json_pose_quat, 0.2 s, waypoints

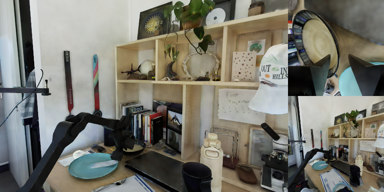R 529 202 63, 45 27 -85, -73 -44 -52, 38. Camera 17 -568 507, 65 75 -11, 76 -65 0
{"arm": {"position": [0.529, 0.202, 0.063], "rotation": [0.238, -0.838, 0.473, -0.133], "gripper": 0.038}}

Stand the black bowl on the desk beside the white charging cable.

{"arm": {"position": [0.519, 0.196, 0.085], "rotation": [0.235, -0.839, 0.473, -0.131]}}
